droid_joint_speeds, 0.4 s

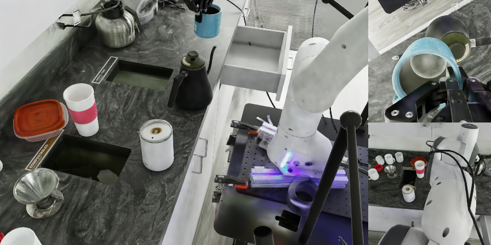R joints 0 -34 -18 -135 -10 102 15, 353 -142 309, 0 1 -100, 48 88 0, 9. Camera 121 816 830, 20 -68 -70, -96 -28 0

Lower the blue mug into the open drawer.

[-0.10, 0.12, -0.24, 0.04, -0.09, 0.11, -0.22, 1.00]
